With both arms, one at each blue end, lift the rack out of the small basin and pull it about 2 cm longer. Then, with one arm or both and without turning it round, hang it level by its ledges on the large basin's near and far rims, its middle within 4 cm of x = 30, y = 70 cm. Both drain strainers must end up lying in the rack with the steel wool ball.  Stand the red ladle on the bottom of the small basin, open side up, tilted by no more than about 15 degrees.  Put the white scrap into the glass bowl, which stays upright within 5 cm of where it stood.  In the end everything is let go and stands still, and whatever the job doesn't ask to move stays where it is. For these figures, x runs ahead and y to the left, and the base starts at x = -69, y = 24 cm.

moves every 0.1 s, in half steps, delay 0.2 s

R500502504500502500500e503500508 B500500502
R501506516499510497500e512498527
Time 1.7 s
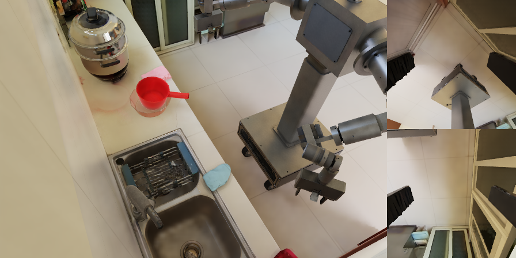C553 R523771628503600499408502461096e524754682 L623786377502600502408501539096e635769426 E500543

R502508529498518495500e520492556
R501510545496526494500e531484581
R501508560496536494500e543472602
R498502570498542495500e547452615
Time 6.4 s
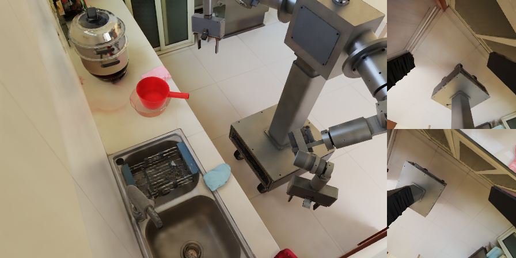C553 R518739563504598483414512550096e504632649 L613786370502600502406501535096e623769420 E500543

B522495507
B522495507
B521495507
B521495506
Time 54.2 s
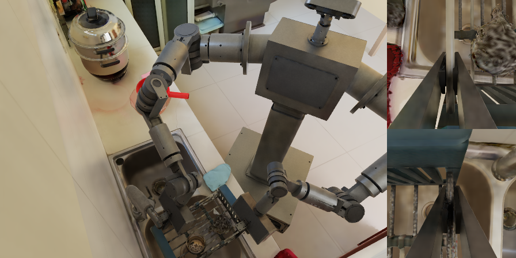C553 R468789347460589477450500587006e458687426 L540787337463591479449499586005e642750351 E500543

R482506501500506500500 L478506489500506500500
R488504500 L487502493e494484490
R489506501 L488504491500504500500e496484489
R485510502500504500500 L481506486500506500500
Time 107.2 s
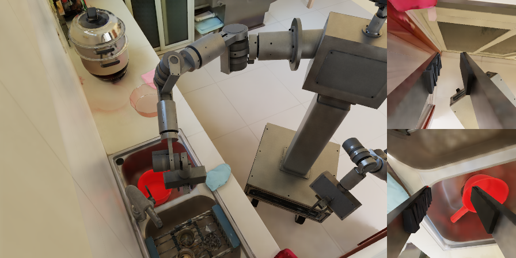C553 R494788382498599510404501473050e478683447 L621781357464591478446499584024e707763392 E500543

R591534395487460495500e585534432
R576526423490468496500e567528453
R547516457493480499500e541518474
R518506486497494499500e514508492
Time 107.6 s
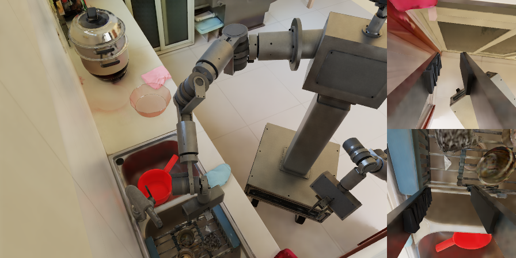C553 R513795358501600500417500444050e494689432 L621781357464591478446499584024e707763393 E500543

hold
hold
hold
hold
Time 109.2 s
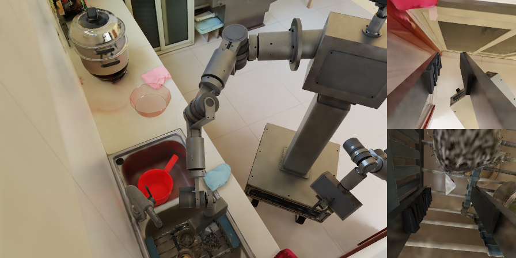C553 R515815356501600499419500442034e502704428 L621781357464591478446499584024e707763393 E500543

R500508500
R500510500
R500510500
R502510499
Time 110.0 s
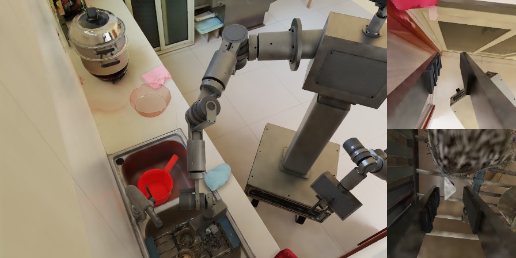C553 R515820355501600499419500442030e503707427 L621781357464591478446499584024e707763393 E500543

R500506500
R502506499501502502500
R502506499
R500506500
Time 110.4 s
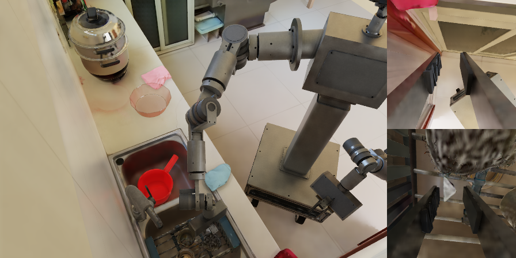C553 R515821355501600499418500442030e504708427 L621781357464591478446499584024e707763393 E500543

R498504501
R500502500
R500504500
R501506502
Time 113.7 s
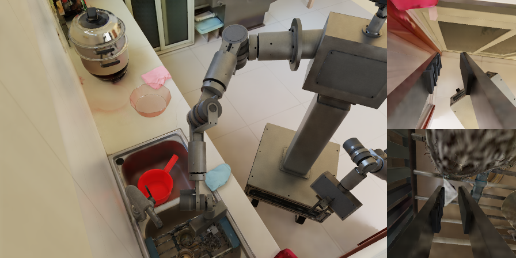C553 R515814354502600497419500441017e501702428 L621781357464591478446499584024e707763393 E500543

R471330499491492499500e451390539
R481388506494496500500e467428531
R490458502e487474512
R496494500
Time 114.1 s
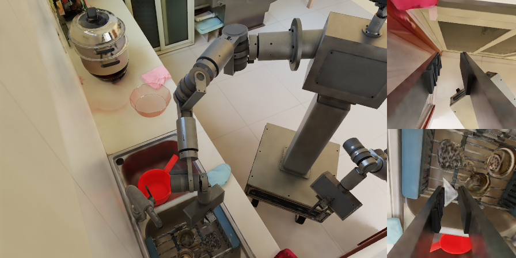C553 R510780354502600492423497436018e492683434 L621781357464591478446499584024e707763393 E500543

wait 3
B497498494
B493494488
B490491483
B486489481
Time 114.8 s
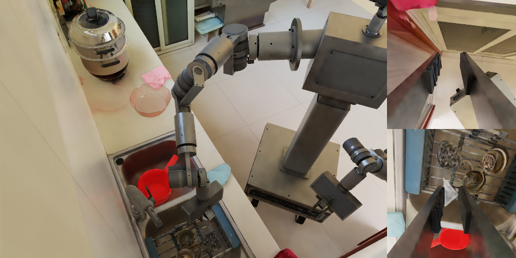C553 R508780354502600492422497437018e490681437 L621781358464591478446499584024e706763393 E500543

B485487479
B484487478
B484487477
B483487477
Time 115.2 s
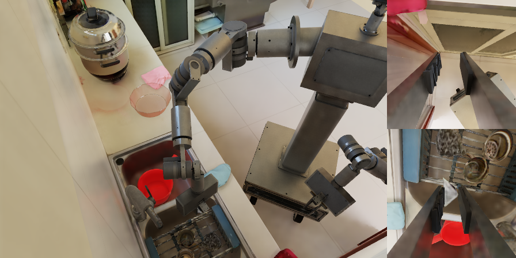C553 R502780363502600492420496440018e488681446 L615781363463591479449499586024e702763395 E500543

B483487477
B483487477
B483487477
B483487477
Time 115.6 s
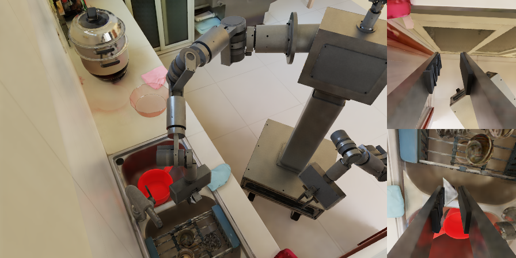C553 R496780374502600492418496443018e484681457 L608781369463591481453499588024e697763398 E500543

B483487477
B483487477
B483487477
B484487477
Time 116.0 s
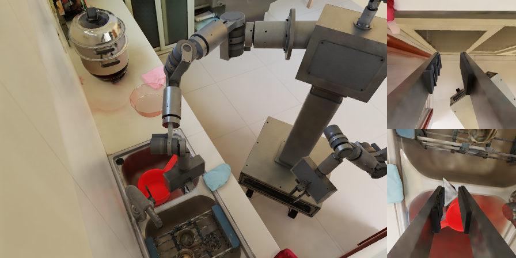C553 R490780386501600492416496446018e482681469 L602781376462591482456499590024e691763402 E500543

B484487477
B484487477
B484486477
B484485477
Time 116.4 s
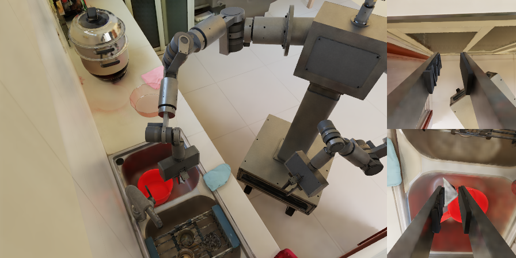C553 R485780397501600492414496449018e479681480 L596781383461591484460499591024e686763405 E500543

B485485477
B485484477
B486484477
B486484477
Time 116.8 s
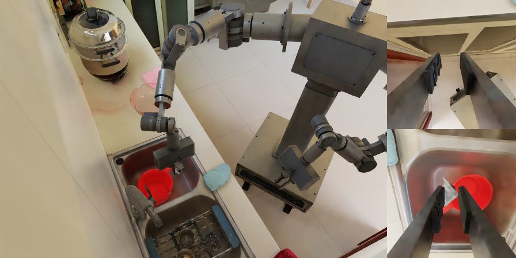C553 R479780409501600491412496453018e477681492 L590781391461591485463499593024e681763409 E500543

B486484477
B486485477
B486485477
B486485477
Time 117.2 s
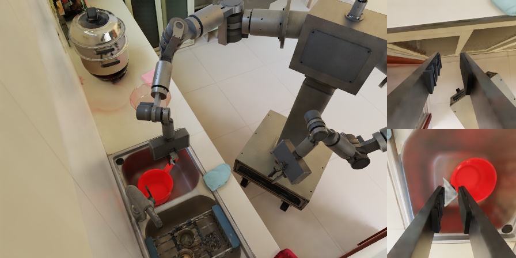C553 R474780420500600491410496456018e475681504 L584781398460591487467499594024e675763413 E500543

B486484477
B486484477
B486484477
B486484477
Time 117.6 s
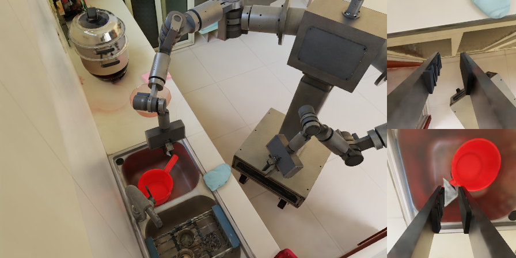C553 R469780432500600491409496459018e473681515 L578781406460591488470499596024e670763417 E500543

B486484477
B486484477
B485484477
B485484477
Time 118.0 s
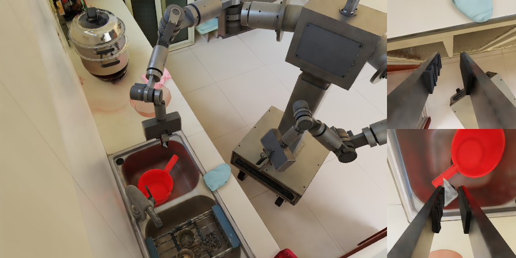C553 R464780444500600491407496463018e472681527 L572781413459591490474499597024e665763421 E500543

B486484477
B487483477
B488483477
B489482477
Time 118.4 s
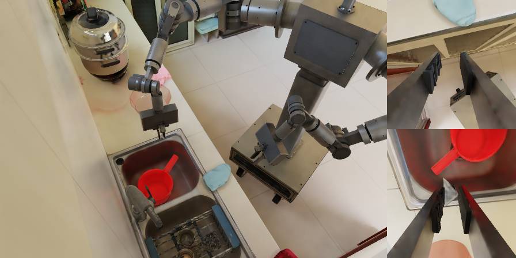C553 R460780456499600491406496467018e471681539 L567781422459591492478499598024e660763426 E500543

B489482477
B489482477
B489482477
B489482477
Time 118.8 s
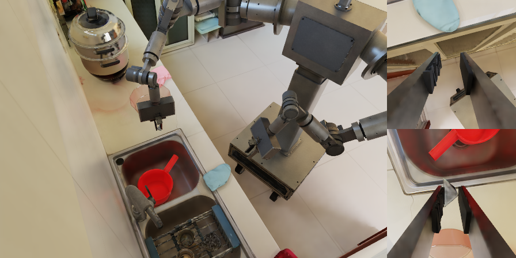C553 R456780469499600492405496470018e470681551 L561781430458591493482499598024e654763430 E500543

B489482477
B489482477
B489482477
B489482477
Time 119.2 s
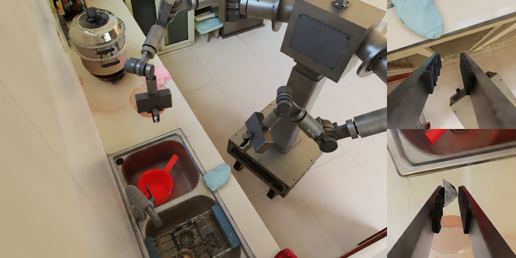C553 R452780481499600492403496474018e469681562 L556781438458591495486499599024e649763435 E500543

B489482477
B489482477
B489482477
B489482477
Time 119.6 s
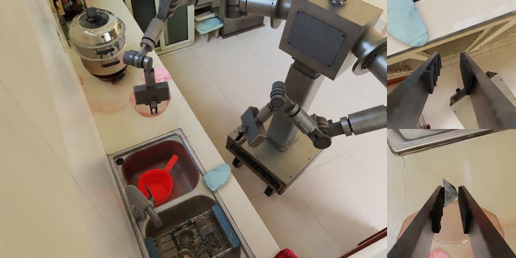C553 R449780493498600492403496478018e469681574 L551781446458591496489499599024e643763439 E500543

B489482477
B489482477
B491486483
B493490488
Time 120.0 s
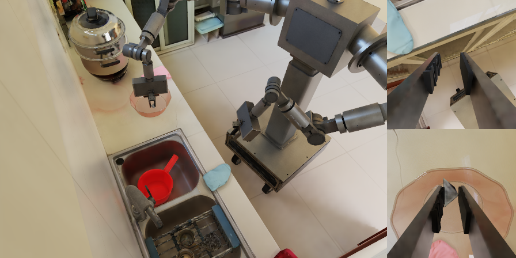C553 R446780506498600492402496482018e469681585 L546781455458591498493499600024e639763444 E500543

B495494493
hold
hold
hold
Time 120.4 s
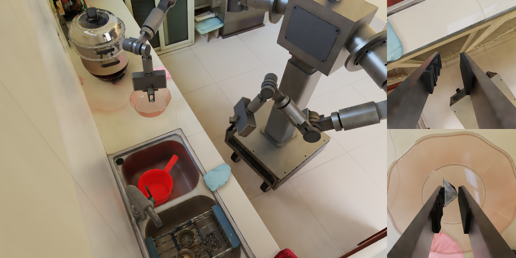C553 R445780513498600492401496484018e470681592 L543781459458591499496499600024e636763447 E500543

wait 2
R496534515504502501500e498518496
R487598543510504500500e495550496
R488608549511504499500e495554496
R498552526506502499500e500526497
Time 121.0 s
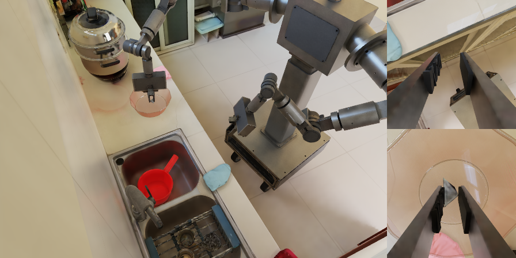C553 R443790517497600495401497485018e470684592 L543781460458591499496499600024e636763447 E500543

R501510506
hold
hold
hold
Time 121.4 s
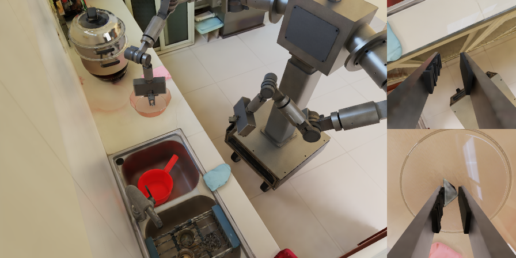C553 R443796520498600498401497486018e469689592 L543781460458591499496499600024e636763447 E500543

R500500500500500500514
R500500500500500500513
hold
hold
hold
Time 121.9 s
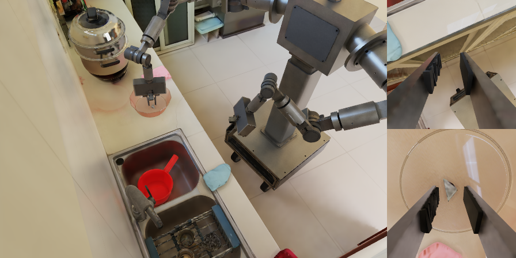C553 R443796520498600498401497486031e469688591 L543781460458591499496499600024e636763447 E500543

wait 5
R502458481e508482486
R509380452e523446467
R513366447e527440468
R508434470e515472484
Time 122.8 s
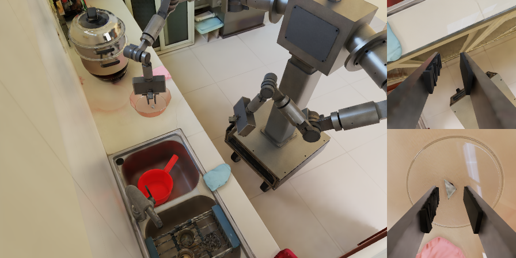C553 R443784516498600499401498487031e470685590 L543781460458591499496499600024e635763447 E500543

R502488491
hold
hold
hold
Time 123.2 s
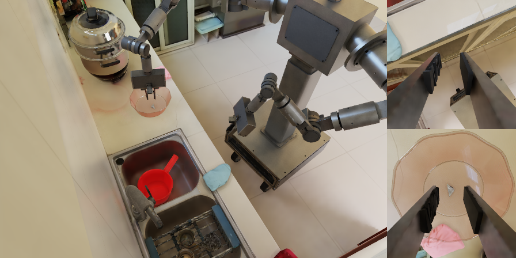C553 R444776513497600498401497486031e473679587 L543781460458591499496499600024e635763447 E500543

hold
hold
hold
hold
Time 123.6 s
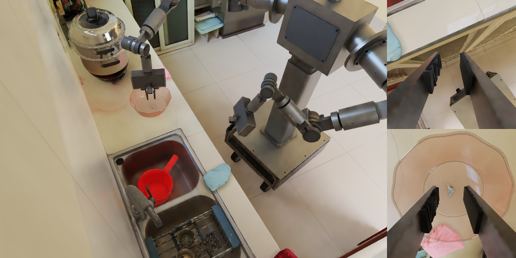C553 R444776513498600498401497486031e473679587 L543781460458591499496499600024e635763447 E500543

hold
hold
hold
hold
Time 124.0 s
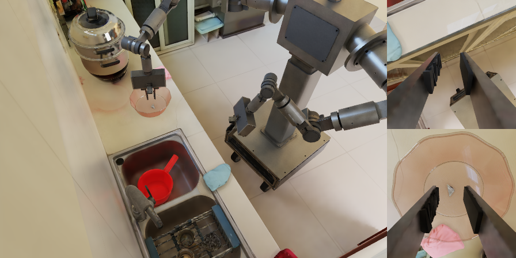C553 R444776513498600498401497486031e473679587 L543781460458591499496499600024e635763447 E500543

hold
hold
hold
hold
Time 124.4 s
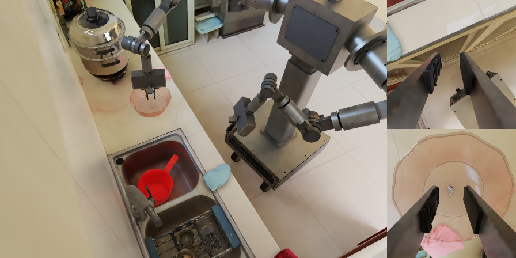C553 R444776513498600498401497486031e473679587 L543781460458591499496499600024e635763447 E500543

done
